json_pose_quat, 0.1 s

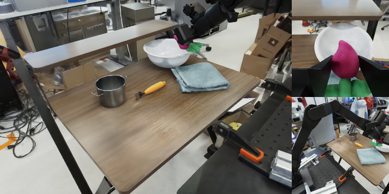R 594 -104 125, 75 -1 -66, -2 -100 -1, 47. Camera 138 465 380, 63 -52 -58, -65 -76 -3
{"arm": {"position": [0.594, -0.104, 0.125], "rotation": [0.001, 0.912, -0.008, 0.410], "gripper": 0.047}}

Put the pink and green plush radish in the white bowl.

{"arm": {"position": [0.653, -0.108, 0.120], "rotation": [0.019, 0.910, -0.052, 0.411], "gripper": 0.039}}
